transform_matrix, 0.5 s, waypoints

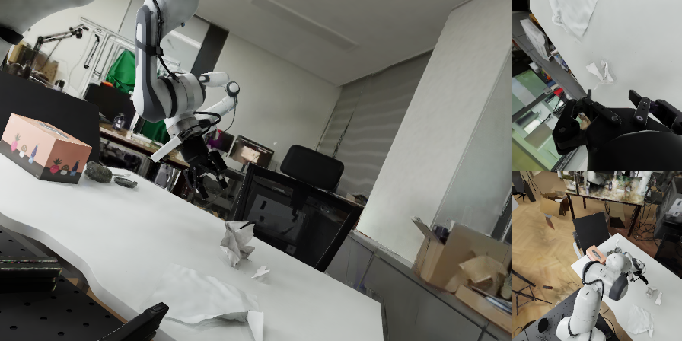R 633 -6 149, 25 -72 -65, 35 69 -63, 86. Camera -145 -465 281, 90 43 -3, 41 -82 39
matrix: -0.902 0.349 0.255 0.633 0.066 0.693 -0.717 -0.006 -0.427 -0.630 -0.648 0.149; gripper: 0.086

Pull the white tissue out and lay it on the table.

matrix: -0.917 0.334 0.216 0.620 0.087 0.697 -0.711 -0.002 -0.388 -0.634 -0.669 0.165; gripper: 0.088
